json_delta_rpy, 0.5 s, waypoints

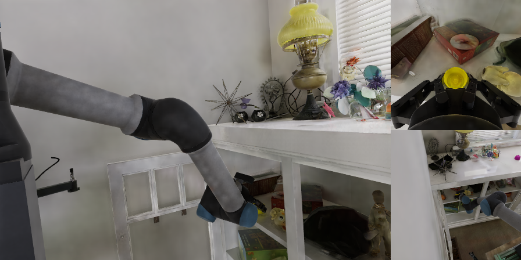R 821 287 27, 76 -3 -65, -4 -100 0, 55. Camera 109 -427 451, 51 85 -7, 85 -52 -8

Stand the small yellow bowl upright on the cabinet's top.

{"arm": {"position": {"x": -11.7, "y": 0.1, "z": 20.0}, "rotation": {"roll": 0.1, "pitch": 0.6, "yaw": 0.0}, "grip": 0.18}}
